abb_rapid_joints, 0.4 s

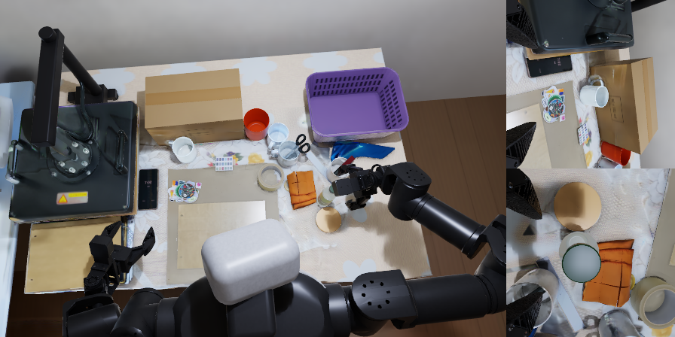R joints -74 -89 100 -123 -7 19 49, 339 -333 106, 12 24 -96, 98 13 15, 92. L joints 56 7 48 -160 27 49 -33, 266 335 215, 78 -22 -59, -26 -97 1, 92. Camera 77 -13 1296, 29 -2 -96, -9 -100 -1
T_ROB_R: MoveAbsJ [-73.8,-88.7,99.5,-123.1,-7.1,18.7,48.6], vmax, fine, tool0;
T_ROB_R: g_MoveTo 92.4;
T_ROB_L: MoveAbsJ [56.1,7.0,48.2,-160.5,27.0,49.4,-32.7], vmax, fine, tool0;
T_ROB_L: g_MoveTo 92.4;

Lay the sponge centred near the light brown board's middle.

T_ROB_R: MoveAbsJ [-91.2,-98.0,128.7,-128.4,-27.3,25.0,27.9], vmax, fine, tool0;
